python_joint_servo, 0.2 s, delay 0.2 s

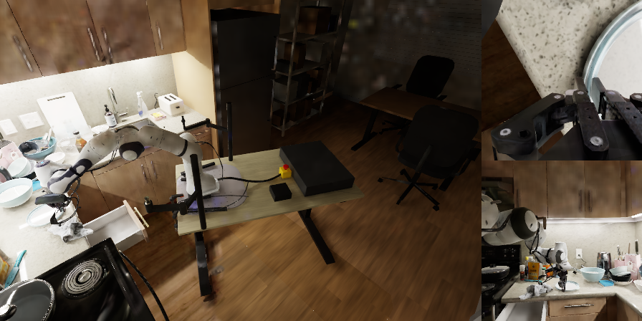R joints 9 56 -11 -68 12 130 86, 790 27 17, 11 0 -99, 99 4 11, 12. Camera 6 1241 1117, -20 -78 -60, -97 25 0
arm.servo_j([0.163, 0.970, -0.190, -1.195, 0.205, 2.275, 1.495])
arm.gripper.move(0.012)

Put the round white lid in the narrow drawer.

arm.servo_j([0.162, 0.965, -0.189, -1.196, 0.206, 2.278, 1.493])
arm.gripper.move(0.000)
